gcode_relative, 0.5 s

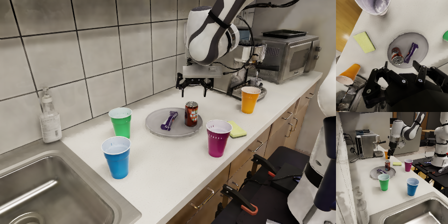R 522 -152 286, 16 -16 -97, 70 71 -1, 86. Camera 5 545 654, 61 -65 -46, -73 -69 0

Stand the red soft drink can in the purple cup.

G91 G1 X6.9 Y-7.6 Z-8.6 A-0.2 B-0.9 C-1.9 S86.1
